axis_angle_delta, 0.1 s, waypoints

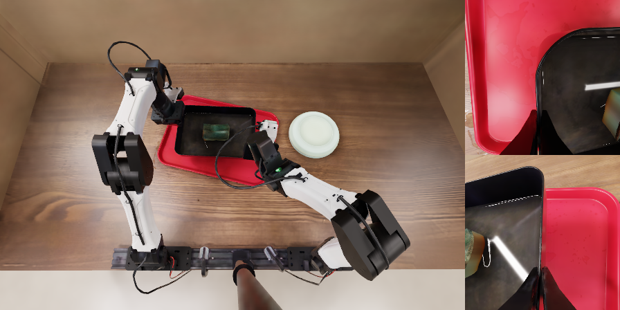R 373 -49 94, 75 14 -64, -4 -96 -26, 4. L 435 209 89, -1 -24 -97, -7 -97 24, 3. Camera 29 20 866, 35 0 -94, 0 -100 0

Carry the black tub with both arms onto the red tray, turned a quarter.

right position: 0.1 -1.2 -4.7; rotation: -0.78 -0.15 -0.61 3.9; gripper: 0.0
left position: 0.4 -0.7 -4.4; rotation: 0.38 0.86 -0.34 1.6; gripper: 0.0
